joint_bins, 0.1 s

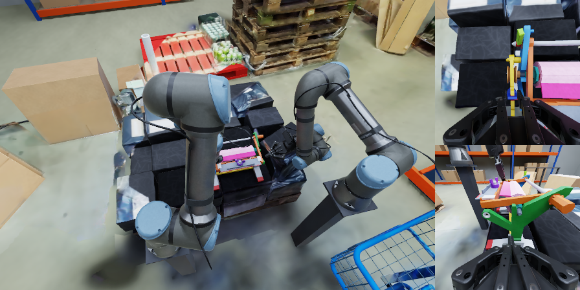R joints -71 -160 -132 49 144 -57, 366 -183 115, 0 87 -50, 100 0 0, 0. L joints -111 -122 -115 -201 -98 159, 339 167 181, 27 4 -96, 2 -100 -4, 29. Camera -264 245 1146, 59 -12 -79, -22 -98 -1

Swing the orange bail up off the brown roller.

128 128 128 128 128 128 0 128 131 128 125 128 128 85
